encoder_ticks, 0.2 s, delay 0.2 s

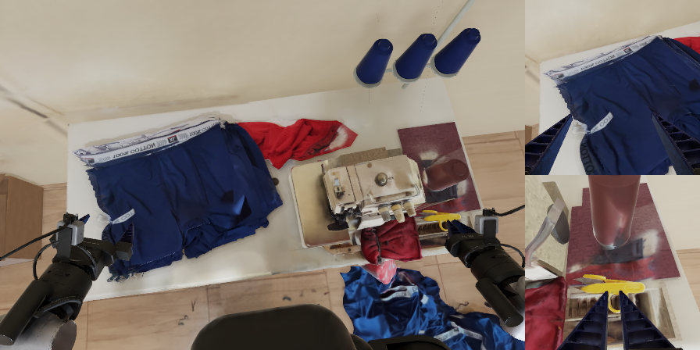R joints 49 -72 -8 -100 16 -7 -3, 236 -555 54, 73 -5 -68, -7 -100 0, 16. L joints 24 37 26 -143 55 60 96, 343 310 191, 78 -23 -59, -30 -95 -2, 103. Camera 189 -27 978, 26 -4 -96, -14 -99 0
2607,1228,1959,905,2233,1974,2018,16,2323,2474,2338,419,2675,2726,3144,103

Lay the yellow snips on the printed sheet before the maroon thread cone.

2560,1238,1970,972,2247,1908,1997,15,2323,2474,2338,419,2675,2726,3144,103
